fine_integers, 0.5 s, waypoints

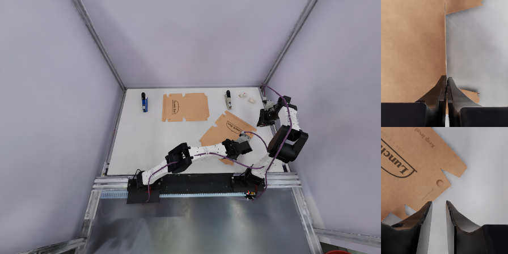R 334 -427 106, 38 17 -91, 2 -98 -18, 19. L 168 -233 50, 44 -38 -81, -66 -75 -1, 2. Camera -140 39 951, 49 -1 -87, -3 -100 0
33436,-42660,10647,-29028,259,-5742,1915,16796,-23313,5029,26194,-9999,8527,184

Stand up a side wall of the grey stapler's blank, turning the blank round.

33438,-42661,10695,-29028,259,-5742,2000,18161,-24214,4524,27118,-8235,8552,0
